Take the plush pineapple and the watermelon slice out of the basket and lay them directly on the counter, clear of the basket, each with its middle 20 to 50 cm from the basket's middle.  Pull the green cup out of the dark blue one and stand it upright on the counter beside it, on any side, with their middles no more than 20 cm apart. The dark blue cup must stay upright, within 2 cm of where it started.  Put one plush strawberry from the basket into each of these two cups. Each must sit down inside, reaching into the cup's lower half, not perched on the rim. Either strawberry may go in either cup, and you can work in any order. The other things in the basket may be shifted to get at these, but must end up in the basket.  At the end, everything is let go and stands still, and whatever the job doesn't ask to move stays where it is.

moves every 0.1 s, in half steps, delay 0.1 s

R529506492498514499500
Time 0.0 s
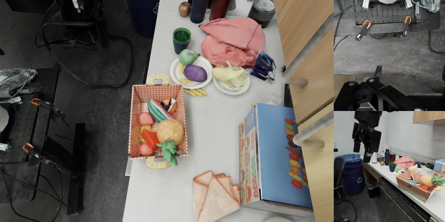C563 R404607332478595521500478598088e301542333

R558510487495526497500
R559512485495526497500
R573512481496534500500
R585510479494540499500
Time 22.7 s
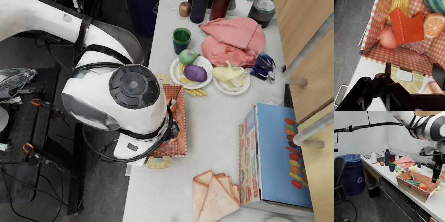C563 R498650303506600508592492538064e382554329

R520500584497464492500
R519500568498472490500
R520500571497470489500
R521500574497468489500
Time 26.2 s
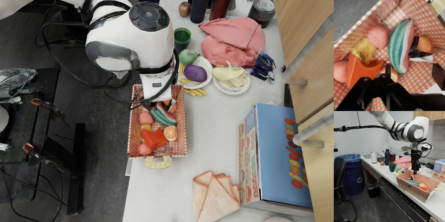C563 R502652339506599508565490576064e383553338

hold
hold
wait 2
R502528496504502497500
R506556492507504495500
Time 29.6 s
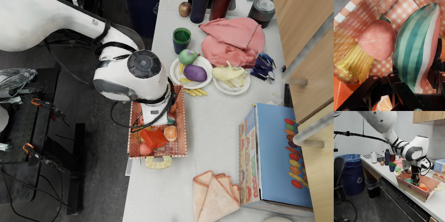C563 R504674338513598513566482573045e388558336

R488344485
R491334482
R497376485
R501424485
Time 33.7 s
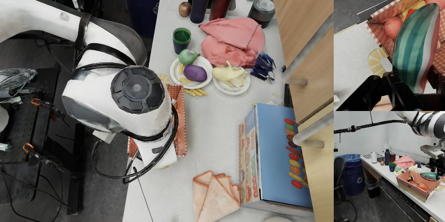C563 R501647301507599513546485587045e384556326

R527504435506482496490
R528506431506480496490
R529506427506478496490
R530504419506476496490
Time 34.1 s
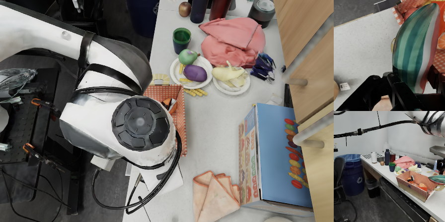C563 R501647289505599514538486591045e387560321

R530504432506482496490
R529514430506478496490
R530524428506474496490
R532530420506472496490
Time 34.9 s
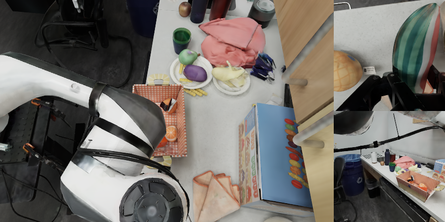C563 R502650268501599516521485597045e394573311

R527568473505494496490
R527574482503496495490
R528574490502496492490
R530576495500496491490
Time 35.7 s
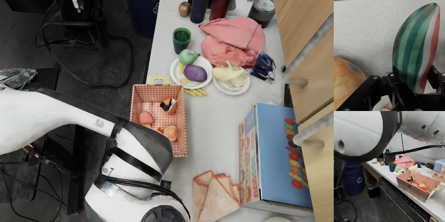C563 R503671263499599516518484597045e399584307

R521542502503498490490
R519538503503498490490
R519534503503498490490
R518532505503500490490
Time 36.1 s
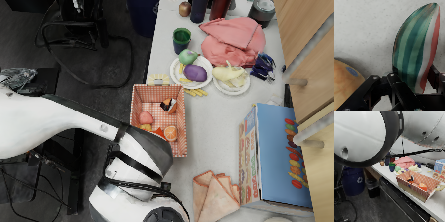C563 R503675263499599516518484597045e399585306

R520530506502500492490
R520530506504500493490
R520526506504500493490
R521520504503500490520
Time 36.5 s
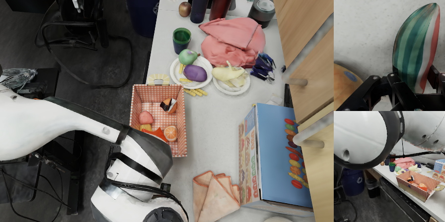C563 R503678263499599516518484597045e400586306

R522514505503500490520
R522512505503500490520
R520510506503498490514
R520510506503498490505
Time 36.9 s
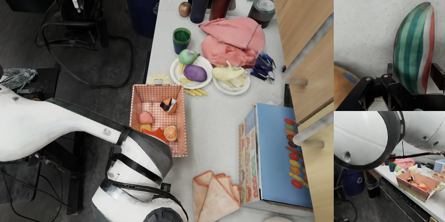C563 R503679263499599516518484597059e400587306

R515510506504498493500
R510508503
R505506503
R503502499
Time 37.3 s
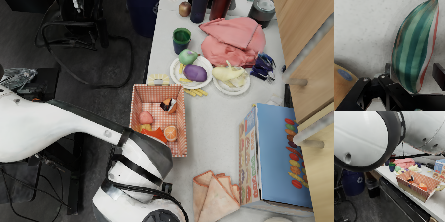C563 R505681264502598518516482597065e400587306

hold
hold
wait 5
R500466500
R500434500
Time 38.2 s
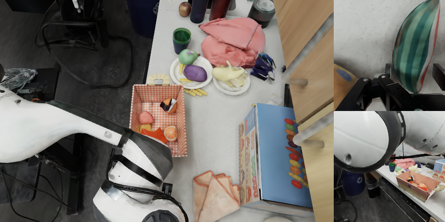C563 R506681264503598518516482597065e400587306

R499392502
R492360507
R482348531500500504500
R473352553
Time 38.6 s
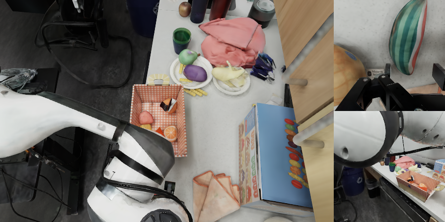C563 R508667263505598517515482597065e399584307

R466396579496500507500
R458438600493500510500
R449474609492498512500
R450496580492500512500
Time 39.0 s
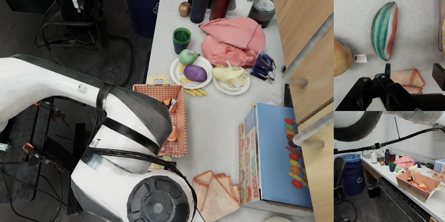C563 R508651271506598517512482598065e396575311

R446504569488500510500
R445508568487502507500
R443508576486502506500
R447504563488502505500
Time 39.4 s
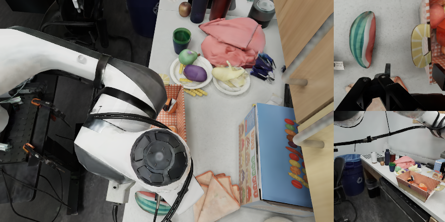C563 R505651285503599516509484598065e392567318

R447500567486500506500
R447500572487500504500
R445502580487500504500
R452502563487502504500
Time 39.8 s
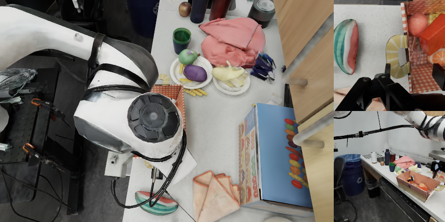C563 R502651297502599513507486599065e388561323

R451502565487500504500
R452502567487500504500
R449502577485500503500
R456500560487502503500
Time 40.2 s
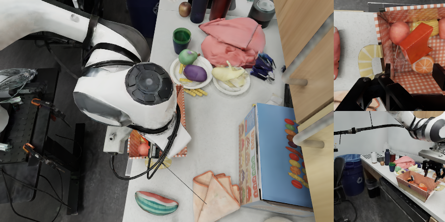C563 R499652308501599511505489599065e385556328

R454500564486500502500
R453500566486500502500
R453502570486500502500
R457500557487500503500
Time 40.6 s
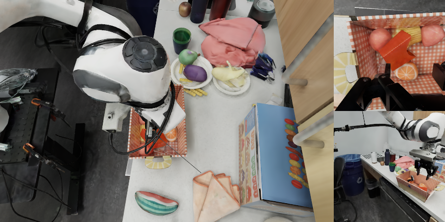C563 R496653320500600508503492600065e381553332

R459500549488500501500
R463500537488502501500
R466500532488502501500
R467500528488502501500
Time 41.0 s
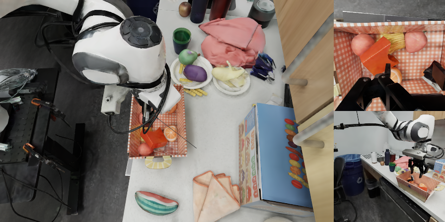C563 R494653329500600506501494600065e379551335

R470500523488502501500
R473500518489502499500
R474498511489504499500
R475498510491504500500
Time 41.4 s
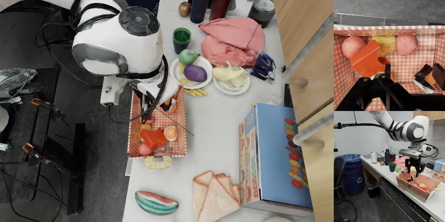C563 R492653335500600505499495600065e378550337

R475498510491504500500
R475498510491502500500
R478498504491504500500
R478498500491504500500
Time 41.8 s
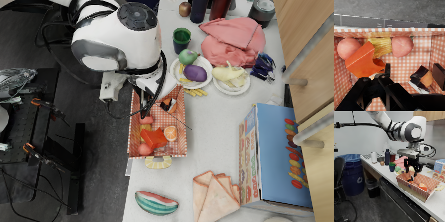C563 R491653337499600504499496600065e377550337

R480498494491504500500
R481498493491504500500
R482498491491504500500
R482498491491504500500
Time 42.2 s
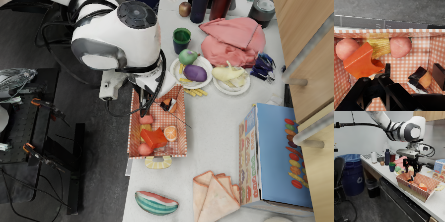C563 R491653338499600504499496600065e377549338

R485498494494504499500
R487498498
R492498498
R496500498
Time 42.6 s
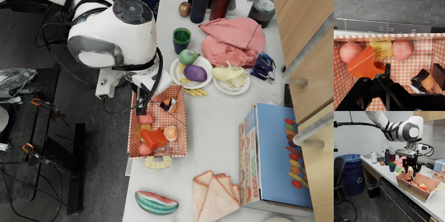C563 R489653337500600501501499600065e375548338

hold
R504502497
R504502497
R504502497
R504502497
R504502497
R504502500
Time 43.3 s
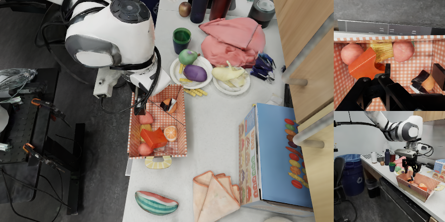C563 R488653337500600500501500600065e374548338

R504502500
R504502500
R504502500
R504502500
R504502502
R504502502
R504500502
R504500500
R504500500
R504498500
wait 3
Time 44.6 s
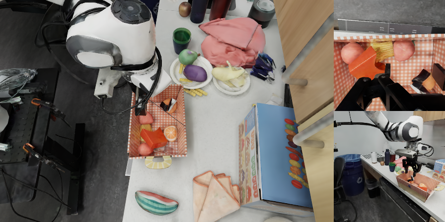C563 R489653337500600500501500600065e375548338

hold
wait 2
R496530498499498502500
R496560498
R497566496
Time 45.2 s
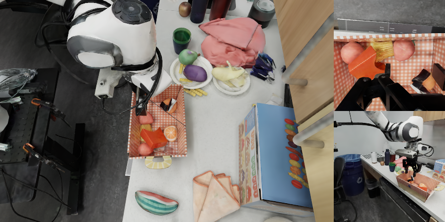C563 R489654337500600500501500600065e376549338

R497582496
R496588495
R493570496
R492566498
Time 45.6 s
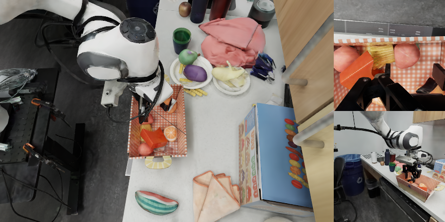C563 R489666337499600500501500600065e380552338

R492562498
R492548498
R492534498
R493520496
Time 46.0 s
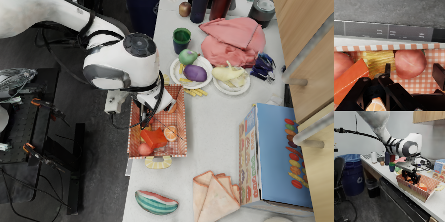C563 R489675337498600500501500600065e383554338

R493512496
R492506498499496497460
R492504498499496497460
R492502498499496497460
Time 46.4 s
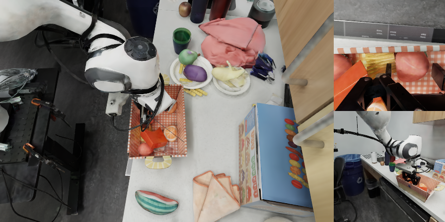C563 R489677336498600500501500600058e384555338

R490502497499498497460
R490502497499498497460
R490502497498498499462
R490498497498498499462
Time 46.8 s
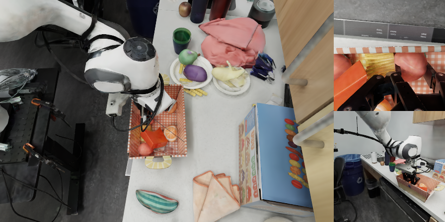C563 R489677336499600500500500600038e384555338

R490496497500500500462
R490496497
R492496498
R494498499
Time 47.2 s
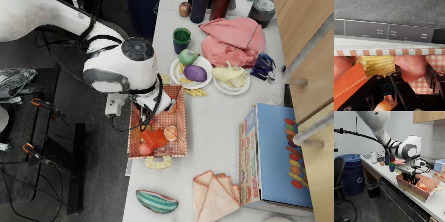C563 R489677336500600500499500600038e384555338

R496498500
R498484499
R500470500
R500446500
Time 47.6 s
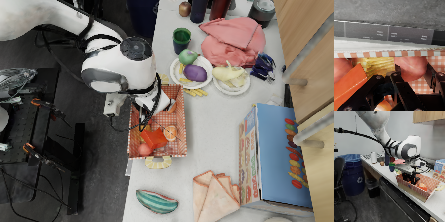C563 R488677336500600500500500600038e383554338

R499424502
R499398511
R503378520
R510362532
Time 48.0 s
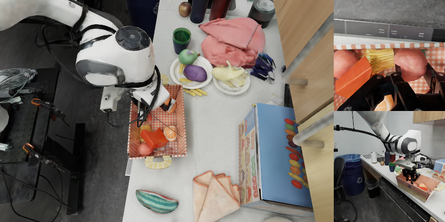C563 R488667336501600500500500600038e379551338

R514356543
R514396539
R512440529
R511478519500504504490
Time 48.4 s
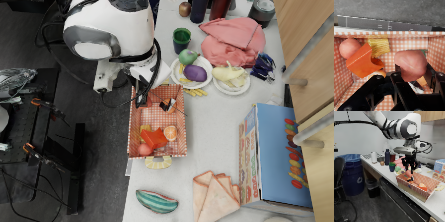C563 R489650339502600500498500600038e373547339

R509498514502506505490
R510502512502506505490
R514500512
R515500510
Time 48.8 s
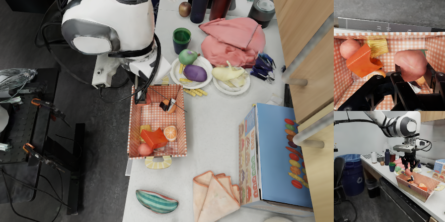C563 R488647340500600500499500600038e373547339

R512500506
R507500504
hold
hold
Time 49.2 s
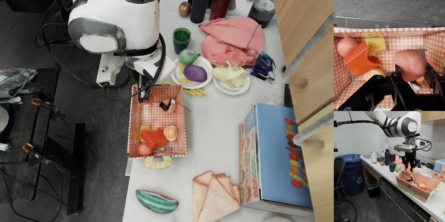C563 R490647341499600500500500600038e375548339

hold
R496498500
R496498500
R496498500
R496498500
R496498500
R496498500
R496498500
R496498500
R496498500
R496498500
R496500500
R496500500
R496502500
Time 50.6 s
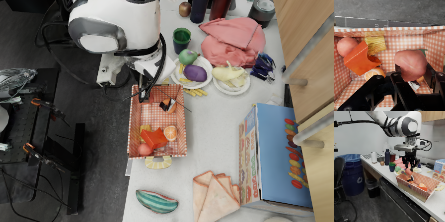C563 R490647341499600500500500600038e375548339

R496502500
hold
hold
hold
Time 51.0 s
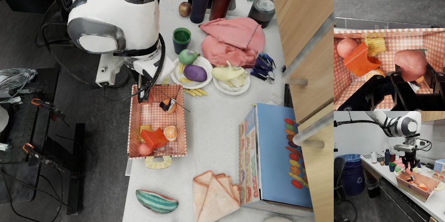C563 R490647341499600500500500600038e374548339

hold
R513496527499494497490
R525494556500490496490
R526494554500490496490
R538492567499490493490
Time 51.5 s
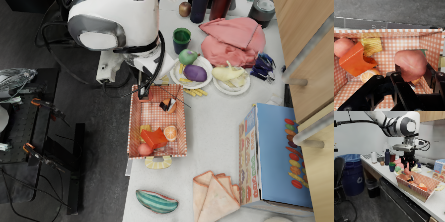C563 R490647345499600501498499600038e374548340

R546492573500490491490
R555492582500490491490
R551498562500492491490
R557502565500492491490
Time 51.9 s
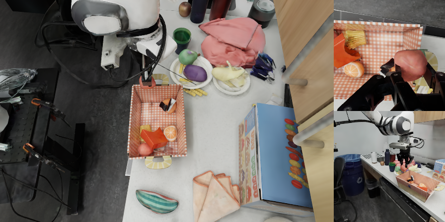C563 R492644356502600502491498600038e375548342

R561506570498492490490
R568504582498492490490
R560506567497494492490
R561504570497494492490
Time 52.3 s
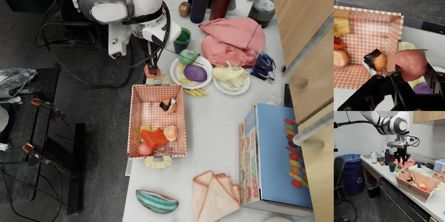C563 R495643365504600503487498599038e376549344

R565504571497494492490
R569502580498492490490
R560504562496494491490
R561506565496494491490
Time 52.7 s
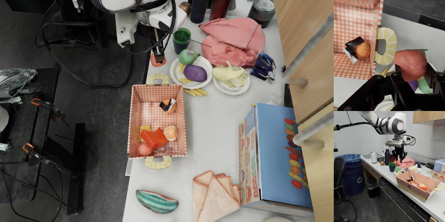C563 R499642376507600505481496598038e380552347

R563504570496494491490
R567502579494492490490
R558504561494496490490
R558506566493496492490
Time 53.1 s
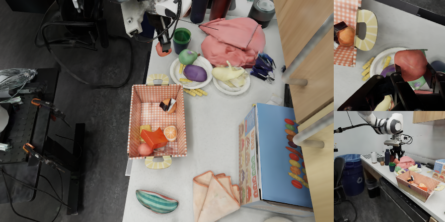C563 R504641388510599507475496597038e384555350

R561506570495494493490
R564504580496492491490
R554506561495494493490
R554506566494494495490
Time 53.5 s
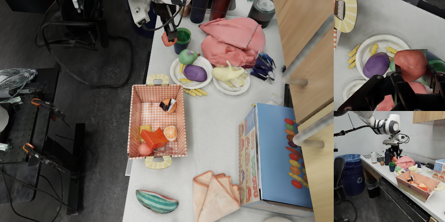C563 R509640399513599509470496595038e387559354

R555504569494494495490
R558502575493492492490
R553506563493494492490
R549510557494496495490
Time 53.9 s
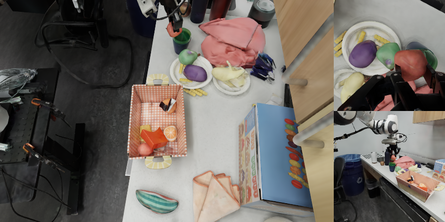C563 R513638408515598510466496594038e391564357

R547510549494496495490
R545508543494498495490
R541508539494498495490
R537510533494498495490
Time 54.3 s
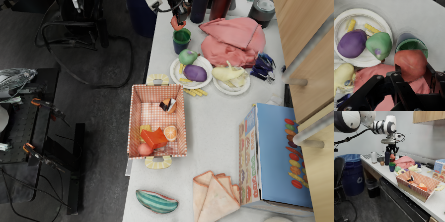C563 R517638416517598511463496593038e395570361

R533510528493498496490
R531512523493498496490
R529512522493498496490
R528512521494498495490
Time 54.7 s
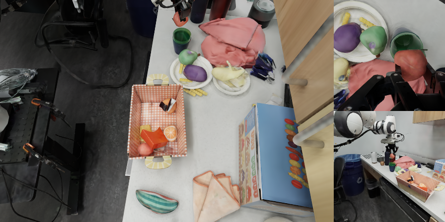C563 R519637420517598511461496592038e397574364

R526512520494498495490
R522512514493498496490
R520512510493498496490
R518512505493500496490
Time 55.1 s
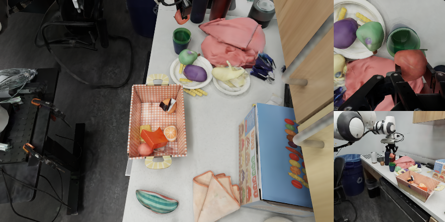C563 R520637423518598512461496592038e399577365

R517514502491500495490
R515514501490500497490
R514514503492500498490
R515510506495500497490
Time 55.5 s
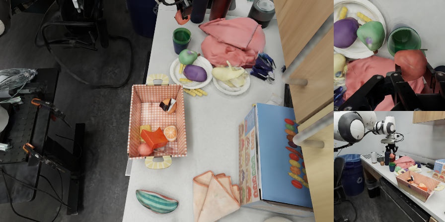C563 R520638423518598510460498592038e399579366

R516502504
R512492499
R505486498
R501486498
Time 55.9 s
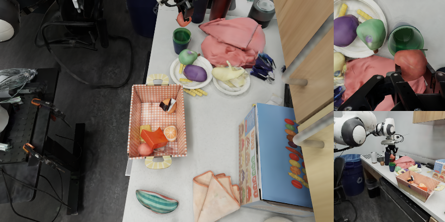C563 R522640424519598509460500591038e401583367

R499490497
R496498498
R496502498
R496504498
